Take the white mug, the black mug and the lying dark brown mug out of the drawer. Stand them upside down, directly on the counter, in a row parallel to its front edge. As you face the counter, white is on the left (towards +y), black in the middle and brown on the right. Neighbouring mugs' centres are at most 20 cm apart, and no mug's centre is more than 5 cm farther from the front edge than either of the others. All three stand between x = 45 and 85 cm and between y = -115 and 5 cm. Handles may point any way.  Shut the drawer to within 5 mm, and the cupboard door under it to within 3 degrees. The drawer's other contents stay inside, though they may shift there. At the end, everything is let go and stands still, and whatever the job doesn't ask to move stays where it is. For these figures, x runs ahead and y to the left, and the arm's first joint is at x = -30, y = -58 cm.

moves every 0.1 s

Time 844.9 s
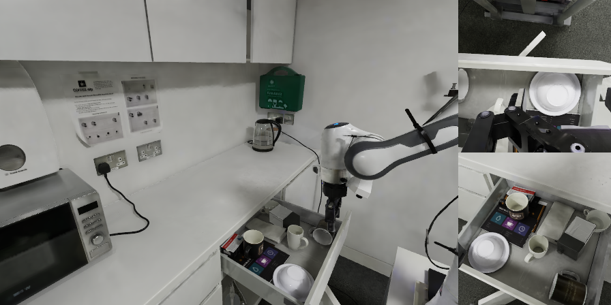C521 R585628406509599489444496417087e674519353

R503506509499495501500
R506512518498490502500
R511524535496481504500
R515534550495474505500
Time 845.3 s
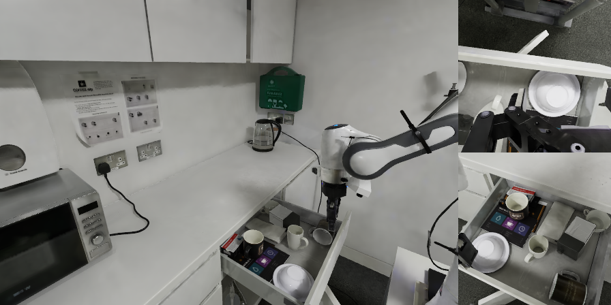C521 R586631410508599488454492412087e672519355

R519543563493468506500
R521548569493464506500
R521549573492461506500
R519547576493459506500
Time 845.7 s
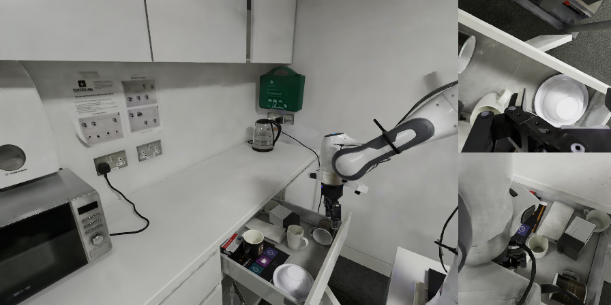C521 R595644428506598482488483402087e663519366

R517543578492457506500
R516541580491456507500
R516537581490454508500
R517535583490453509500
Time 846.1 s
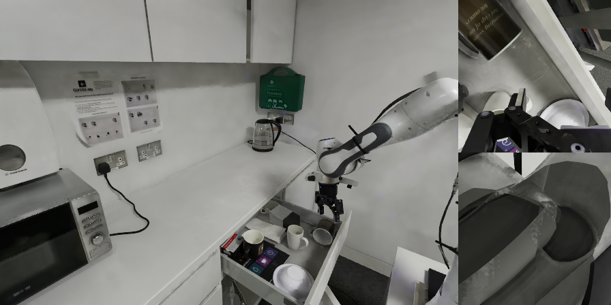C521 R601654447508597478527477407087e650522379

R518532583489452509500
R519530583488451508500
R520535574490460507500
R519541565491469505500
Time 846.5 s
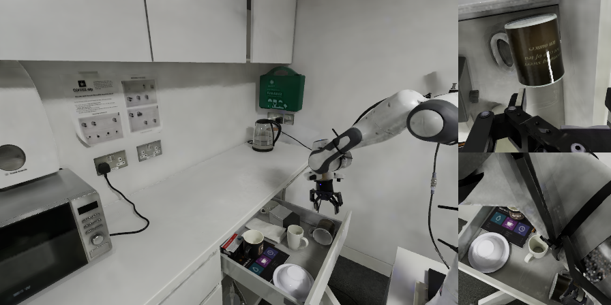C521 R611664472512596474571473435087e638532397

R514541546493481504500
R509537532495490503500
R501523518497495502500
R496510511498497502500
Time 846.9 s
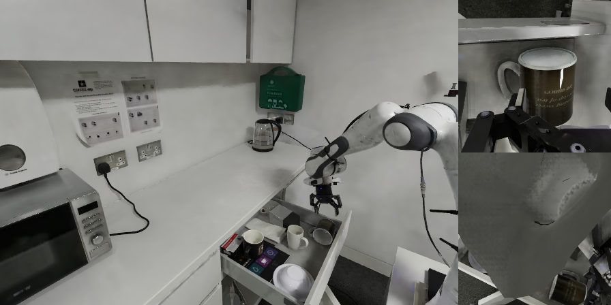C521 R617675481515595471578471444087e634540408

R492501507499498503500
R492497505499499503500
R494497504
R495498503
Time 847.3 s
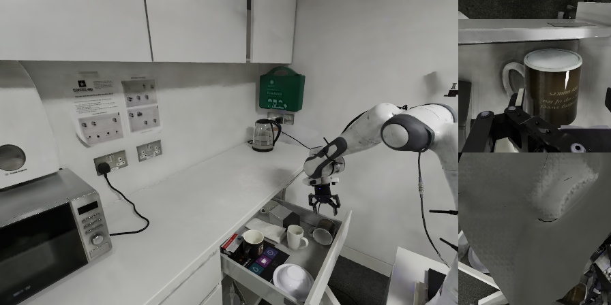C521 R616675482515595472578471445087e633541409

R497498501
R498500501
hold
hold
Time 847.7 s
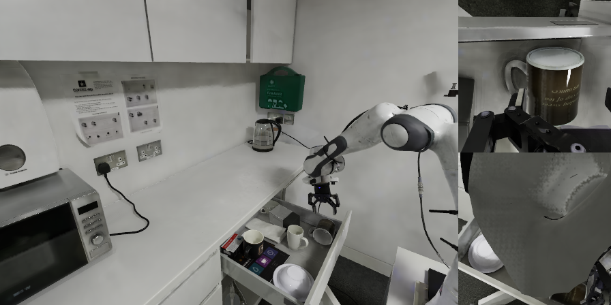C521 R615675482513595471579472445087e634541409

hold
hold
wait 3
R502508497502500502500
R504517495504499505500
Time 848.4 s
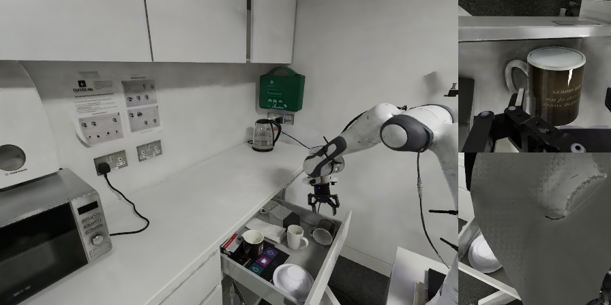C521 R614676482512595471579473446087e634542410

R506526493505499507500
R508532491506499508500
R508531490505499506500
R506527491505500504500
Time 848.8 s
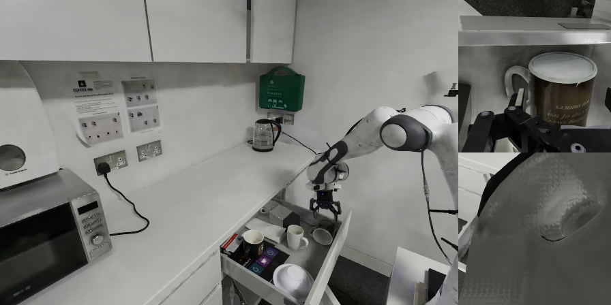C521 R616683481507596473581479445087e635542411

R504522492504500502500
R502520493503500501500
R501519494
R501519495
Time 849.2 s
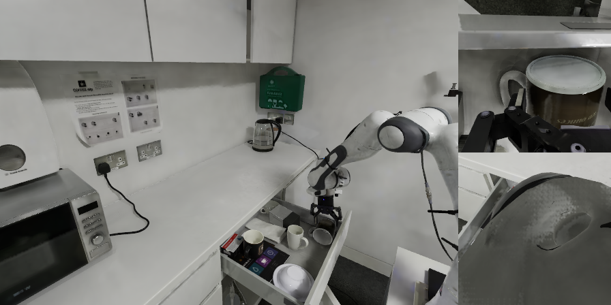C521 R616690479506597474581481445087e634544413

R500518497504499503500
R499516499506499506500
R498512501508500510500
R496509502510500512500
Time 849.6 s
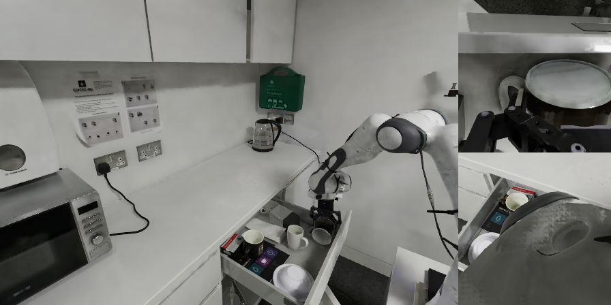C521 R615695479500598478582488444087e635545414

R496507502510500512500
R496504502510500512500
R497500500508500508500
R500497498506500504500
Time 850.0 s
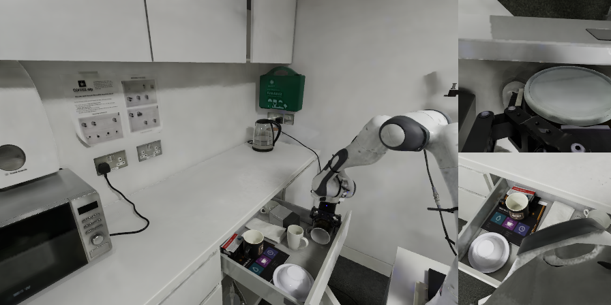C521 R614697481489598485582501443087e638545416

R501495496504500501500
R501494495503500500500
R501494495503500500500
R501494495503500500500e509492495
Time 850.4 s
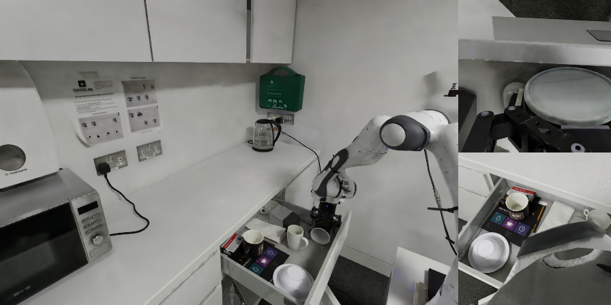C521 R613698481488598486582502443087e639545416

R501494495503500500460e509492496
R502494496501500500460
R502483498501500499460
R500471500500500499460
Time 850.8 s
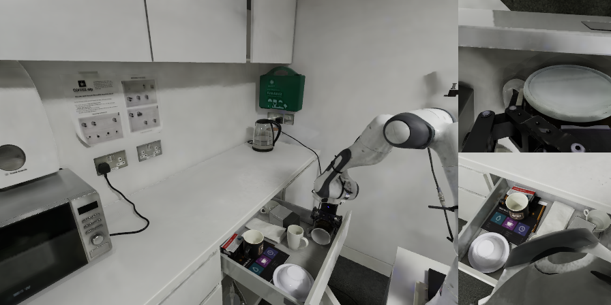C521 R614696479488599488583504444086e641543415

R496450502500500500460
R494435500
R490423499501500499490
R487418498504500498490
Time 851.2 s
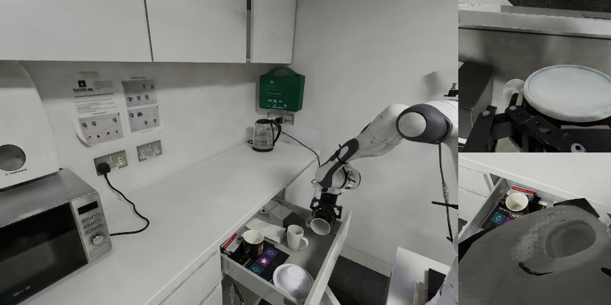C521 R611680481487599490583505445086e644535406

R472420498511497495490
R459425498518495493490
R444431498525493491490
R435436500531492490490
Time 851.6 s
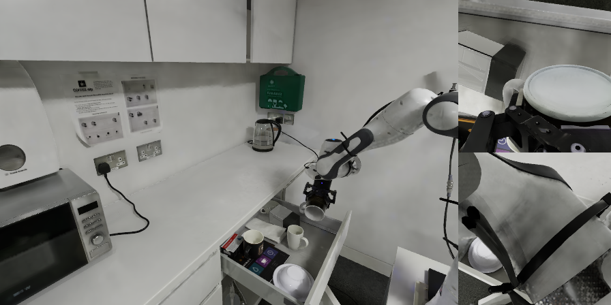C521 R599659482495599509588509453086e646527392

R431439503533491490490
R430441506534491491490
R431441511535491492490
R430441515536491493490
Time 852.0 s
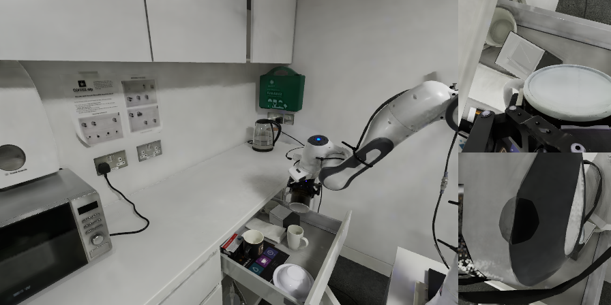C521 R580644480502593538593512466086e645523383

R425444520537489494490
R421447522538487494490
R415456524539484495490
R409465526540482496490
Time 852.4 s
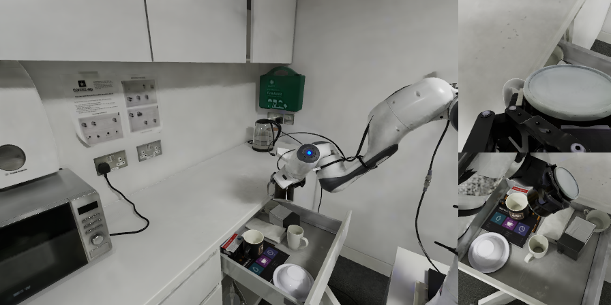C521 R556628481496569572599515492086e641524380

R403476527540479497490
R398483527540478498490
R395486526539477499490
R394487524539476499490
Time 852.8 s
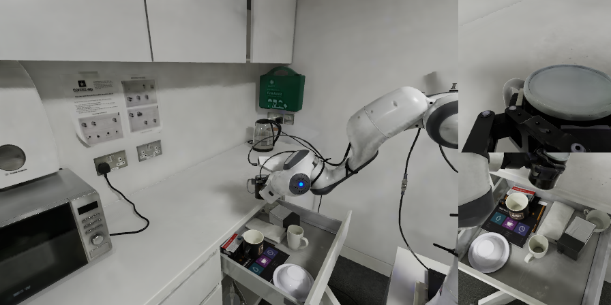C521 R531623483477539589597508522086e628530382

R405495523532480500490
R416503522526484501490
R437512521517491502490
R452517520511495503490
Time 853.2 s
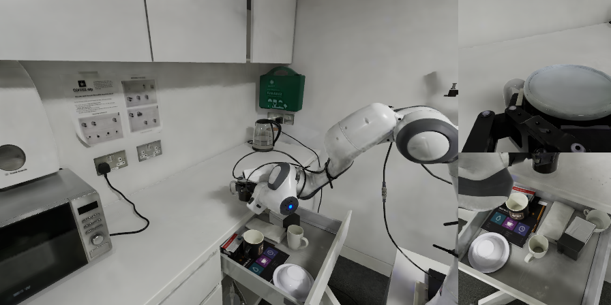C521 R513626486463521591593499538086e616538386

R466515516508498503490
R475511513506499504490
R480507511506500504490
R482505510505500504490
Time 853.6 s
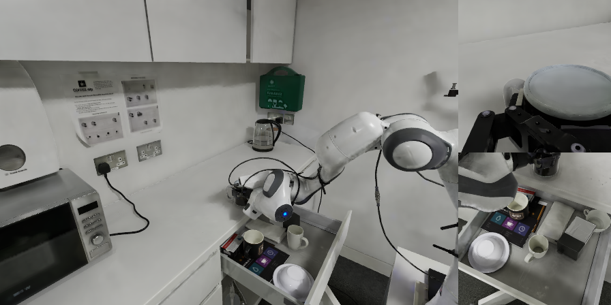C521 R509633488463519591592499538086e611544388

R483504509505499504490
R484505508505499503490
R485505507505499503490
R486505507504500503490
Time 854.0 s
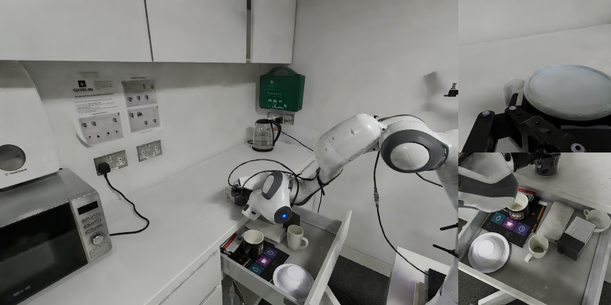C521 R508633488462518591592499539086e610545388

R486505507504500502490
R487505507504499502490
R487505507503499502490
R487505506503499502490
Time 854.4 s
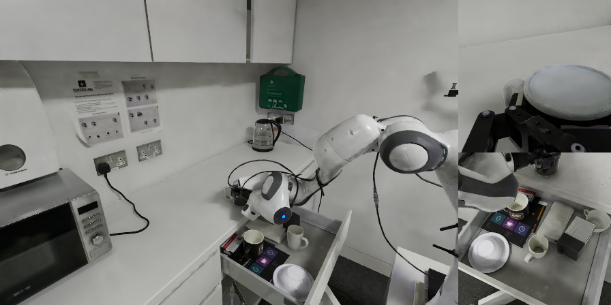C521 R508633489462517591592500539086e609546388

R488505506503500502490
R491505504
R495505502
R498505500
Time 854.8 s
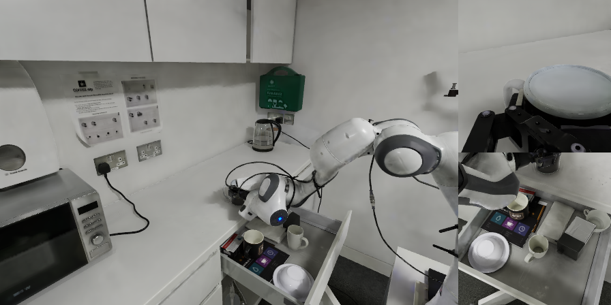C521 R505633490462514591592500538086e607548389

R499505500
R500505499
R500505499
R500503500499500499514
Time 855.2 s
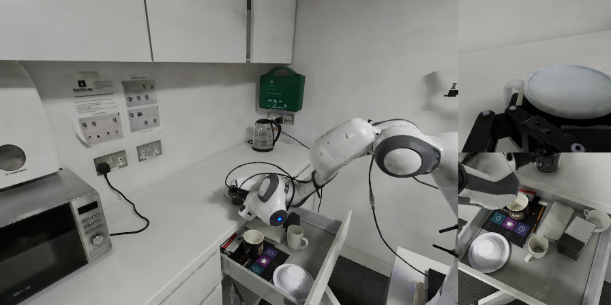C521 R505633490462513592592500538086e607548389

R500502500
hold
hold
R500498500
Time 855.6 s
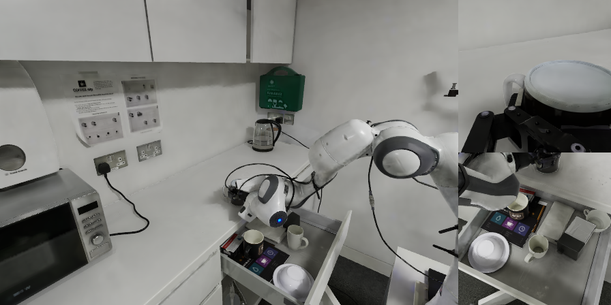C521 R505635490462514591592500539087e607549389

R501495501
R501495500
R501496500
R502497499
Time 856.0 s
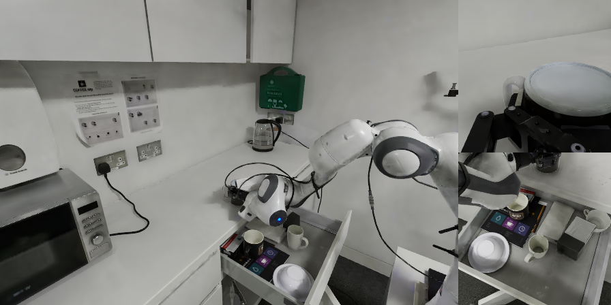C521 R505634491462514591592500539087e607549389

R502497499
R502497499
R502497499
R502498499
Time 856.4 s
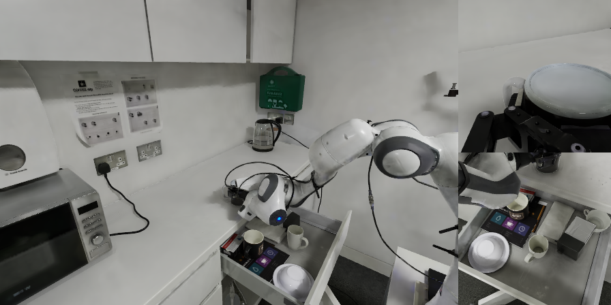C521 R505634491462514591592501539087e607549389

R502499499
R502500499
R502500499
R502501499
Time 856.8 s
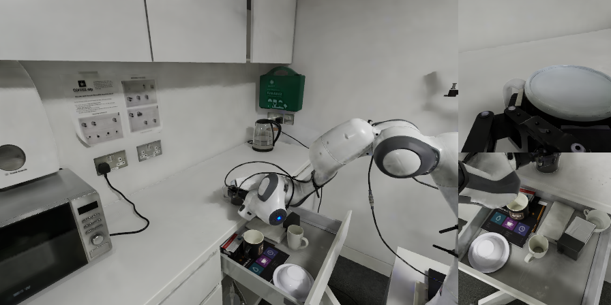C521 R505633491462514591592500538087e607549389

R502501499
R502501499
R502501499
R502500499
hold
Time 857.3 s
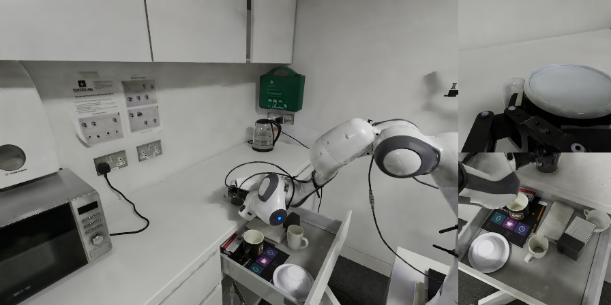C521 R505634490462515591592500539087e607548389

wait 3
R500500500
R503499492
R507498484
R513496470
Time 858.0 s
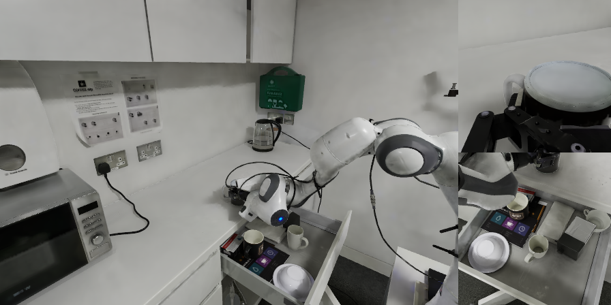C521 R506634488462515591592499539087e608547388

R518493459
R532496448498500500500
R545499441495499498500
R564508455489497495500
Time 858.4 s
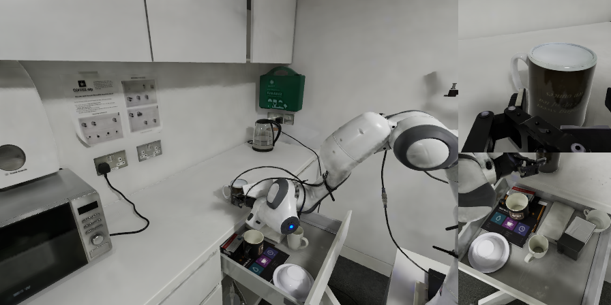C521 R511635476461518590592498540087e612541383

R578515472483495492500
R586522484478494490500
R588525491476493489500
R585527488477493489492
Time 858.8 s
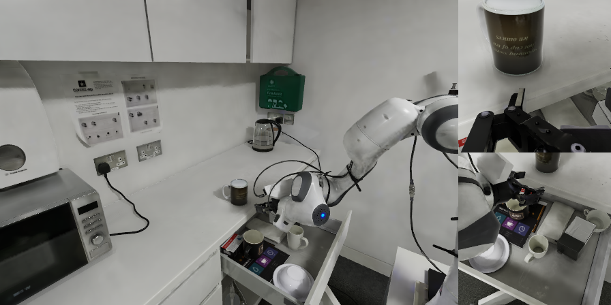C521 R537644468460544581589496546087e627530381

R580530481478492489492
R573533472479492490485
R567536467480493490492
R563538463481494491482
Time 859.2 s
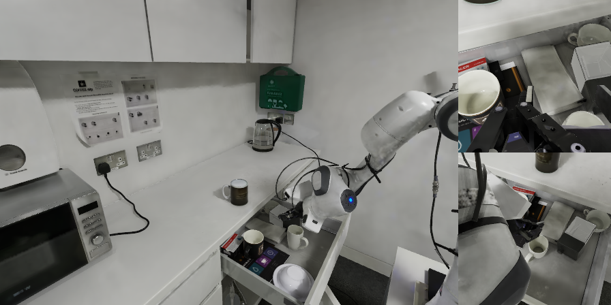C521 R559656459462566565585496553070e637526382

R561539462482494491490
R558537464483495492482
R555535466484495492491
R542526474488496494488
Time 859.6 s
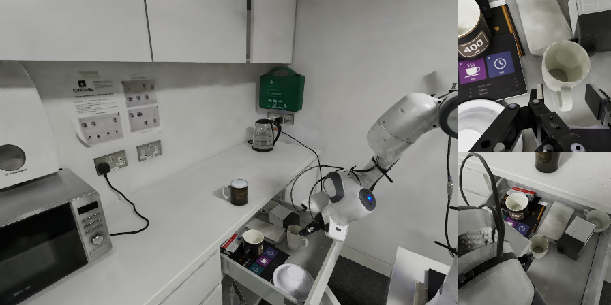C521 R578669446466580549581498559051e639525383

R530519482491497496500
R515510492495499499500
R504503499497500500500
R498500503
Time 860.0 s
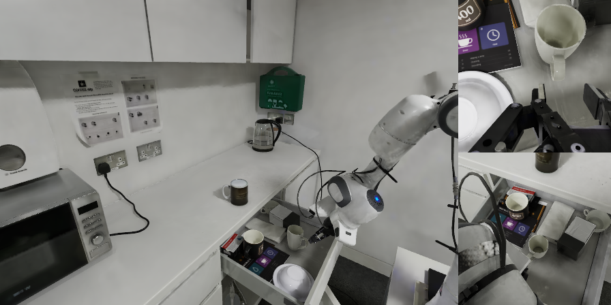C521 R585673441468584544580499560047e640525384

R496498505
R496498506
R496498506
R496498507
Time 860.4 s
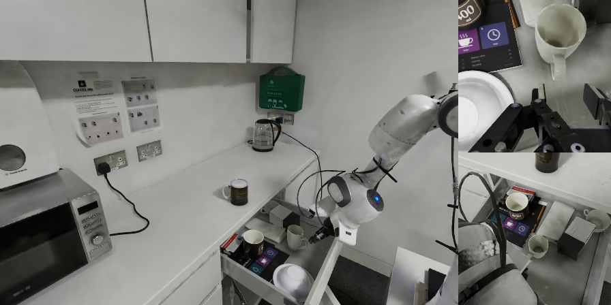C521 R585672441468584544580499560047e640525384

R496498506
R497499504
R498501502
R499502500
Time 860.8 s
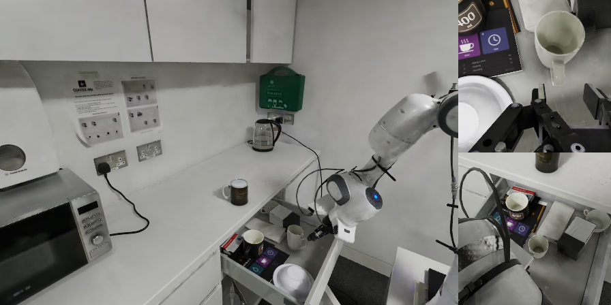C521 R584671443467584544580500560047e640525384

R500503500
R500503500
R500503500
R500503500
hold
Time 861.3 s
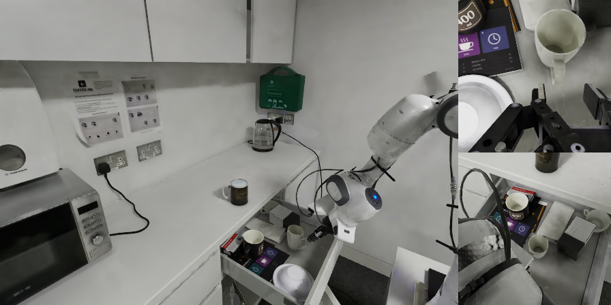C521 R584672443468584543580500560047e640525384

hold
hold
hold
hold
R497505505
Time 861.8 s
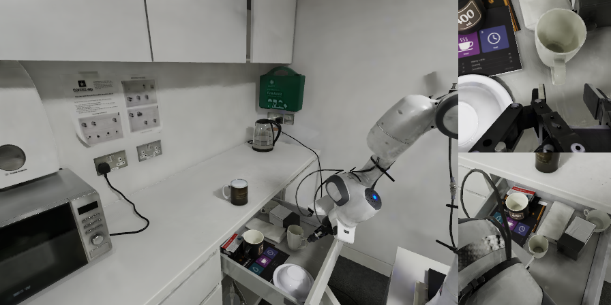C521 R584672443468584543580500560047e640526385

R494511510
R491519514500501500500
R490525517
R489529517e485518531
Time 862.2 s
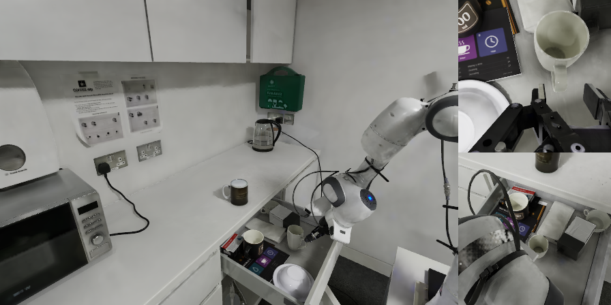C521 R582675445468584543580500559047e637528388

R489530517e488519534
R491528516
R493525516
R494517511502500499460
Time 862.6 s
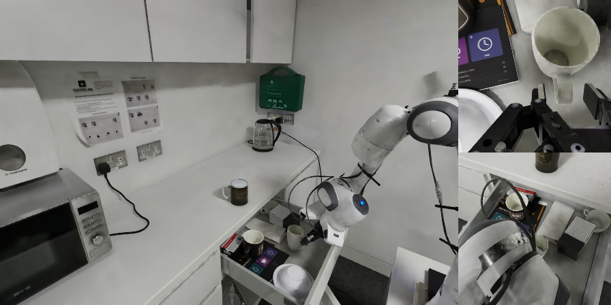C521 R579683449468585542581501559046e634533397

R495510507502500499460e503507515
R497504504502500499460e508503512
R500501504502500499464
R503500505503500499473
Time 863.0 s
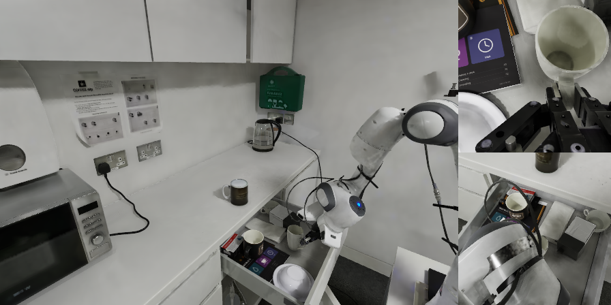C521 R578685450468585542581502558018e634535400

R503500504503500499481
R501488502502502499483
R501476500502505500483e513486484
R502456500501510500483e519476467
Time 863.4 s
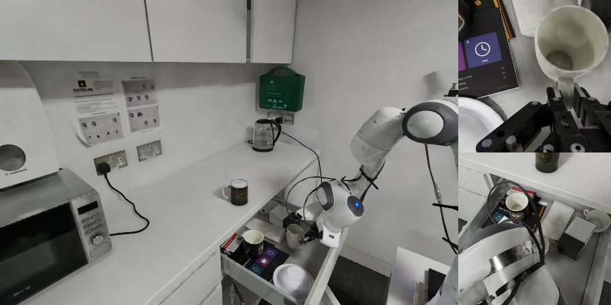C521 R577684451470585544583500556017e635534399

R504436500501513500490
R501424497502514500490
R499432494502510501490
R494434488503508502490
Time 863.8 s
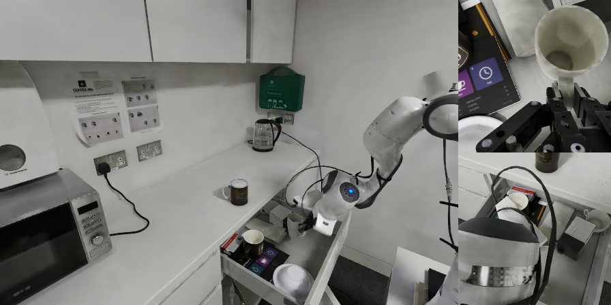C521 R576669453478585548590499543017e640527390

R497449486501506502490
R482449481501505501490
R467447478502505501490
R451443473502504500490
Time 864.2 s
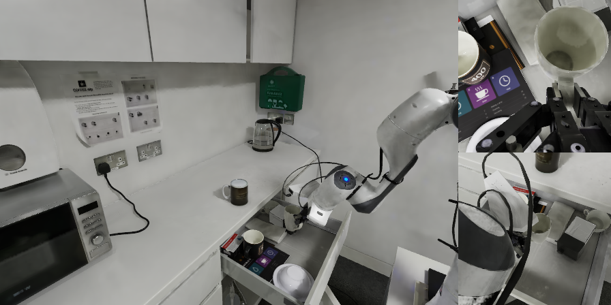C521 R568657449480585548593501537017e645523380

R440441468503502500490
R436442466503501500490
R434442469503502500490
R432444473502502500490
